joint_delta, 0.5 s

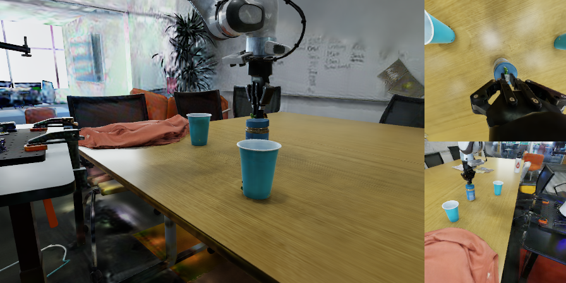R joints -11 53 5 -79 -5 132 4, 723 -95 153, 0 1 -100, 19 98 1, 19. Camera 158 -759 267, 50 83 -23, 86 -51 0

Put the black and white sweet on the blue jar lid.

R506498494494497509504517
